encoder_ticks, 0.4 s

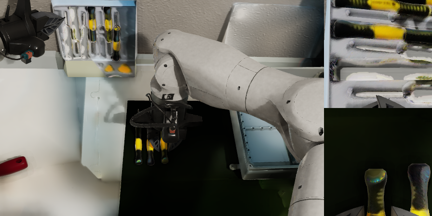R joints -5 -66 -25 -68 1 -48 69, 423 -114 20, -27 0 -96, 0 100 0, 21. L joints 54 -63 -70 -73 38 -29 -37, 644 116 188, 66 -67 -32, -36 10 -93, 0. Camera -5 -7 922, 50 -10 -86, -5 -99 9
1990,1293,1767,1279,2063,1500,2832,21,2663,1326,1256,1215,2480,1718,1622,0

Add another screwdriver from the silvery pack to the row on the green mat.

2026,1332,1794,1201,1979,1509,2787,20,2663,1326,1256,1215,2480,1718,1622,0
